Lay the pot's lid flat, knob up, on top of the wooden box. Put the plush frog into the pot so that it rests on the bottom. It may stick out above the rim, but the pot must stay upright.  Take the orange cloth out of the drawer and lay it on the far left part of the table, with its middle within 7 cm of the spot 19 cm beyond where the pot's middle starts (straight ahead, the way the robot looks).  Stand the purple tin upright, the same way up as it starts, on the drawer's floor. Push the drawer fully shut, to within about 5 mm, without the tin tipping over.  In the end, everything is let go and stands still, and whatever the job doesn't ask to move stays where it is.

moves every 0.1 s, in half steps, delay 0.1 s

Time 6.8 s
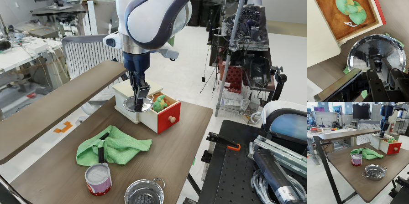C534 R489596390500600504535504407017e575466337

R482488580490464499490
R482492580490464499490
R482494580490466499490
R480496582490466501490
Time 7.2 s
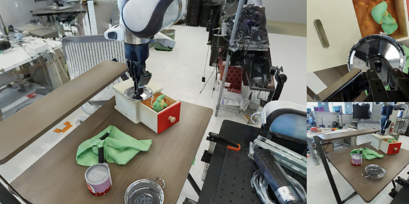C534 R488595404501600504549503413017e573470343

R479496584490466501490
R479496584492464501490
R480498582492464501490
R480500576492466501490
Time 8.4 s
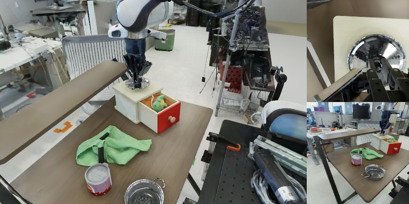C534 R485601430501600502572501431017e567486358

R492506499496494501490
R492506497496494503490
R492506497496494503490
R492502497496494503490
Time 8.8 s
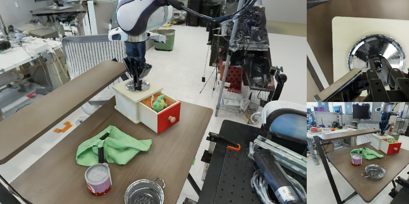C534 R485604431502600502573500431017e567488359

R490496499496494503490
R492496499496494503490
R492496497496494503490
R492496497496494503490
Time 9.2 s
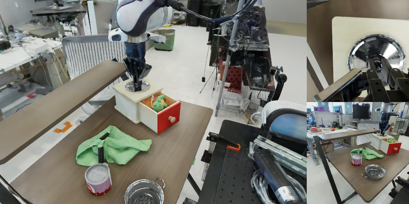C534 R485604431502600502573500431017e566488359

R492496497496494503490
R494496497496494503490
R496496498
R499496496
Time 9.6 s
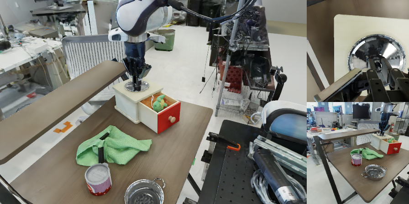C534 R484604431500600501574500433017e567489360

R499496496
R499496494
R501498494
R501498496
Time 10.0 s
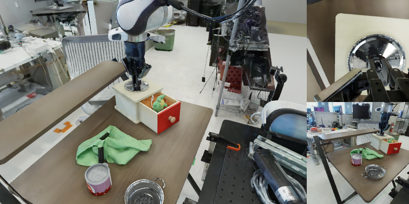C534 R484604431500600500575500434017e567489360

R502498496
hold
hold
hold
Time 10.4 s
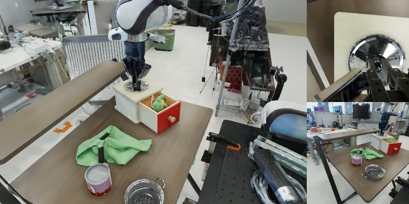C534 R484604430500600499575500433017e567489360

hold
R502498500502500500519
R502498500502500498519
R502498500502500498519
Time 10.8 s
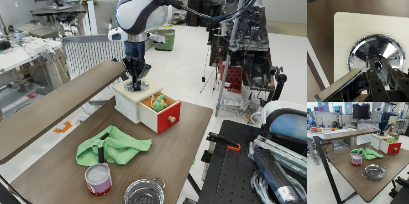C534 R484604430500600499575500433021e567489360

R502498500502500498511
R502480500
R502464500
R518454484500500498514
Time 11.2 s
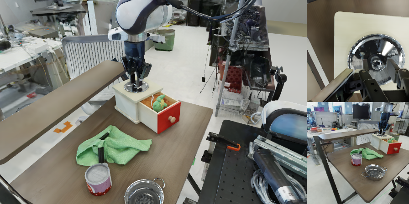C534 R484603430500600499575500434036e567488360

R537448466500502498514
R555462444500502498511
R572476428
R581486419
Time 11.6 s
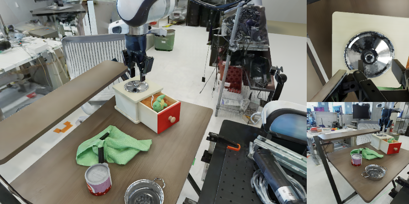C534 R487597428501600499575499434050e570483357

R578492421
R564494438
R557494445503504504500
R548494452503504504500
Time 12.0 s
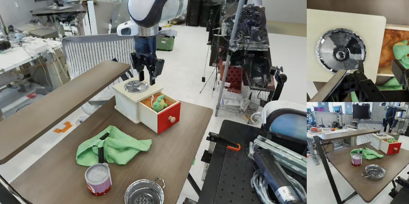C534 R495596418502600498575497434050e575474351

R544496457503504504500
R535496466503504504500
R528496469503504504500
R523496475503504504500
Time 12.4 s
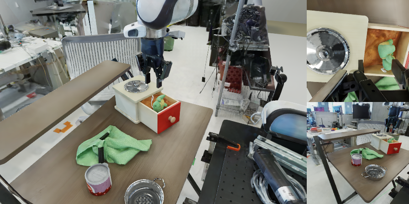C534 R501596413502600499576497435050e578470348

R519496476503506504500
R517496478503506506500
R514496482503506506500
R514496482503504504500
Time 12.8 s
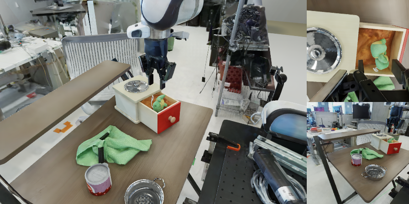C534 R504595410502600499575497434050e580468346

R514498482503504504500
R510498485503504504500
R507498489503504504500
R503498492503504504500
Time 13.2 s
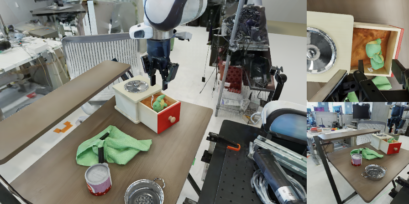C534 R505595409502600499575498434050e581466345

R501498494503504504500
R499498496503504504500
R499498496501504504500
R501498496
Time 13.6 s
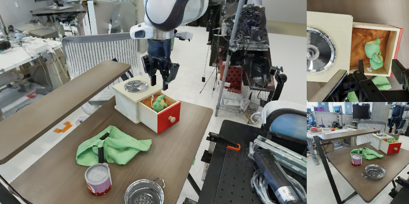C534 R506595408502600499575498434050e582466344

R501498496
hold
hold
hold
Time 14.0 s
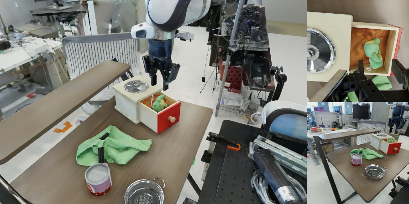C534 R506595408500600500574499433050e582465344

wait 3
R496518501500494500500
R492536501500488500500
R490562501500484500500
R487584504500482500500
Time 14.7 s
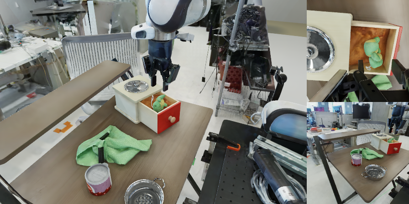C534 R506596407500600500575500434050e582466344

R491590507500484500500
R495586507502488498500
R499566508502490498500
R503548508502492498500
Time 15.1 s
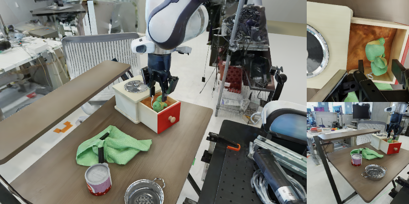C534 R505607406499600499577500436050e579469348

R503528510502492496500
R502516512502492496500
R502510512504492497500
R500510514504492497500
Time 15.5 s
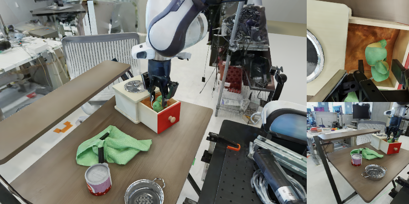C534 R505610405499600498577500437050e578471349

R500510512504492499460
R500510512502494498460
R501510510502494498460
R501510510502496498463
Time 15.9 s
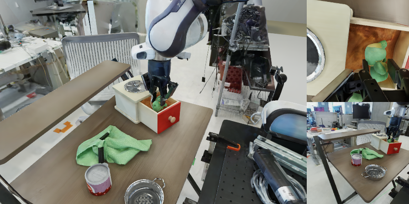C534 R505610406499600499578500438031e578471350

R499508510500498498473
R497506508500498498475
R498504504500500500475
R498502502500500500475
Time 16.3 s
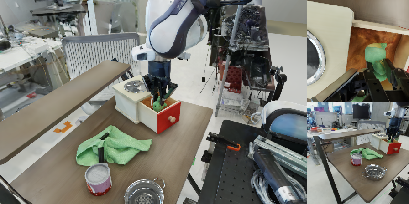C534 R505611407500600500579500439025e577472350

R498484498
R500466498
R501438496
R503412492
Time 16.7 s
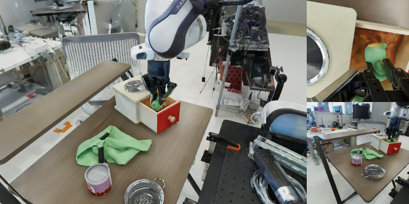C534 R504611408499600501580501439025e577472350

R505398472
R506392452
R502414422
R501440395494506499490
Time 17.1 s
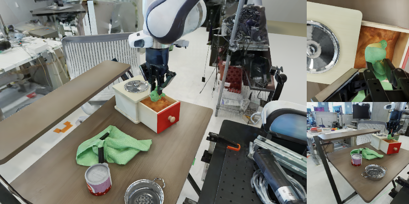C534 R503600408499600502580502440025e580468346

R503468379494508497490
R506484374494510497490
R508492374494510497490
R507494380496510499490
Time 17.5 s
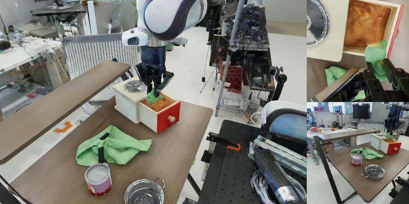C534 R500596395500600501580500441025e581464340

R507496384498510502490
R506498388500512502490
R506500390500512502490
R504502392500510502490
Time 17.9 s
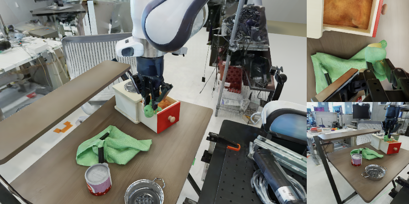C534 R498598380501600500579499439025e581462335

R503504394500510502490
R503506396502510502490
R505508396502510502490
R505510398502510502490
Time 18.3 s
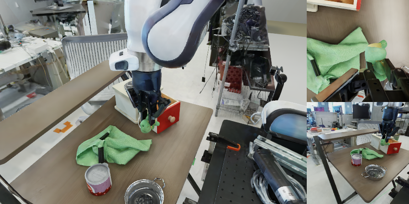C534 R496601365501600499578498438024e580462332

R507508400502510502490
R506508402502510502490
R504510404504508502490
R504510404504508501490
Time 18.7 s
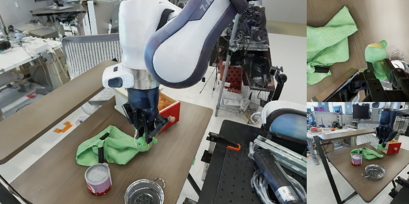C534 R494605351501600499577499436024e579461329

R502512404502508500490
R502514407502508502490
R503512432502508502490
R505516442502508502490
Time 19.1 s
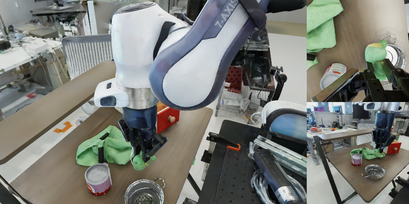C534 R493607338501600499576499435024e577462326

R504518452500508500490
R504518456500508500490
R505514462500508500490
R504514468502506502490
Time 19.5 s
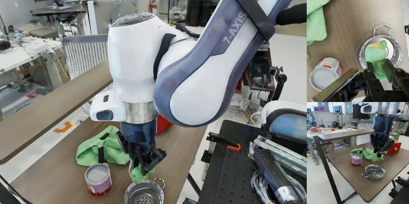C534 R493610331501600500575499434024e575462324

R504510472502506502490
R503510474502506502490
R505510476500506500490
R506508481500506500490
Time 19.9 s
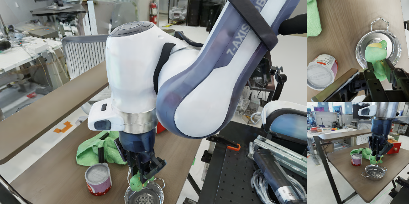C534 R492612328501600500575499434024e573464324

R504508482500506500490
R502508482502506502490
R502504486502506502490
R503502488502506502490
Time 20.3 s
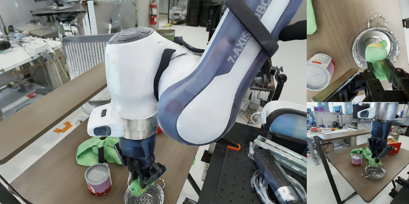C534 R492614326501600499575499434024e572464324

R505498495
R504496497
R504496499
R504496499
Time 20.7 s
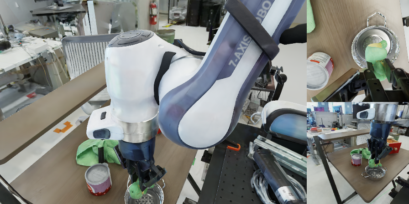C534 R492614325500600500575499433024e571465324

R506496497
R506496497
R508496499500502500480
R506496501500500500482
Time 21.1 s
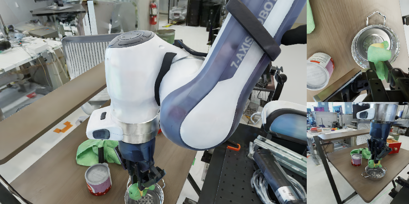C534 R492615324500600500573500432018e571465324

R506494501500500500482
R504494502500500500482
R504494502
R502494502
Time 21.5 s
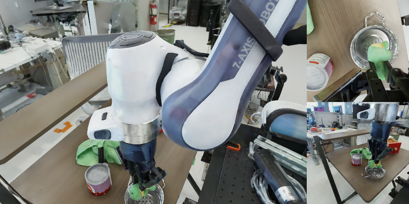C534 R492614324500600500573500432018e571464324

R502496500
hold
hold
hold
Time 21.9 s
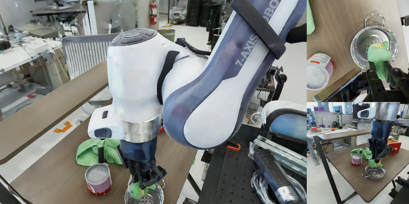C534 R493614325500600500573500432018e572464324

hold
R502516502
R503532504
R505552505
R501570504
R498578502
R494578497
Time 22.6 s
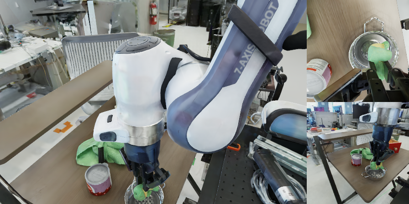C534 R495618326500600500573500432018e570466325

R491564495
R487550494
R482534498
R482524500
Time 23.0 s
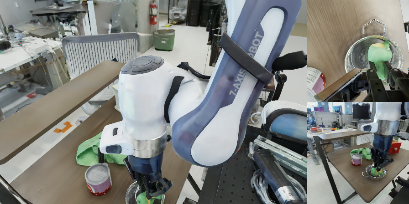C534 R496626325501600499573499432017e565469326

R482518500
R482514500
R482514498502500502526
R484514498502500500526
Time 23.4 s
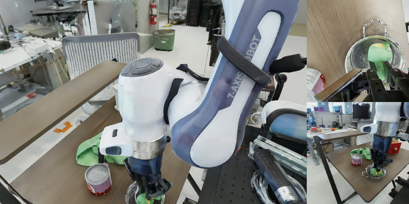C534 R496626326501600499573499432017e564470326

R486514498502498500526
R490512499500498500518
R494490499500500500509
R498468502
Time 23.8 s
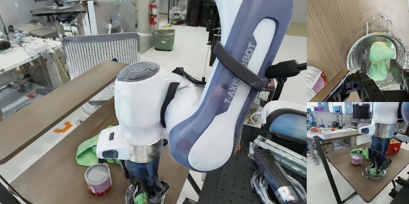C534 R494628325500600500573500432044e563471326

R502438502
R508410501
R518400514500508498522
R527398528499516496522
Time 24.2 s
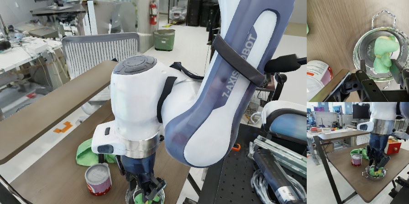C534 R491623326498600500573502431045e565470326

R538416553499530496519
R544436570497540496509
R546454580497548496500
R548464585497554494500
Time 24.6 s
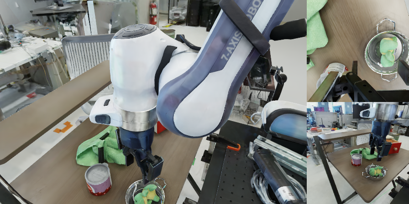C534 R491613334498600501562502421066e572464326

R546466584497556494500
R542466582497556496500
R536462581497556496500
R532460583497556496500
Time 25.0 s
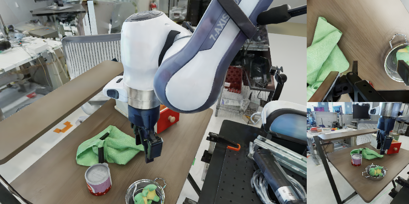C534 R494611348498600501538502408066e575463328

R530460582497558496500
R528462580494558497500
R528464580494558497500
R526466578494556497500
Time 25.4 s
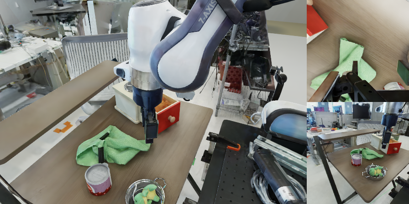C534 R496607363498600502510503401066e577463330

R526468580494556497500
R524472578492556497500
R524476578492558497500
R522482577492558497500
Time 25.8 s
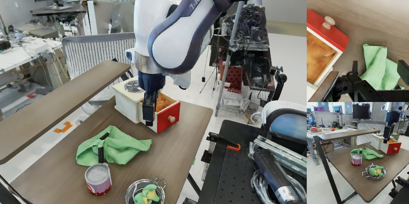C534 R499604377498600503482503402066e578463332

R520488579492558497500
R518494579490556497500
R516498579490556497500
R515500576490554499500
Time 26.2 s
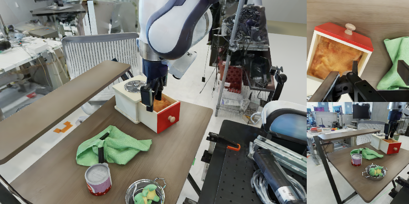C534 R501602391499600504455503411066e578464335

R510500552492542499500
R509502543490536499500
R506502533490532499500
R506502529490530499500
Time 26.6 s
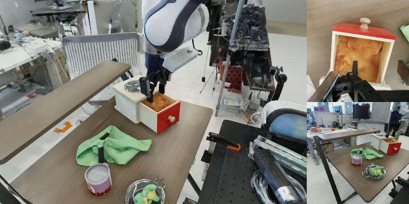C534 R503602402499600504437503422066e576466339

R507502523490524499500
R508506515490518499500
R507510509490512499500
R507510505490508499500
